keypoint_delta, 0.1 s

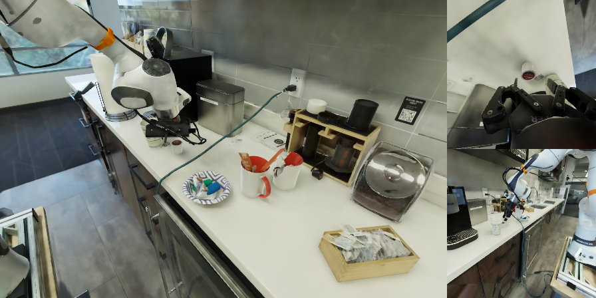R -191 427 763, -4 88 47, -100 -1 -7, 78. Camera 510, 1 53 85, 100 -2 0

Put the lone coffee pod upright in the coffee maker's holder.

R505522513495500499504500499
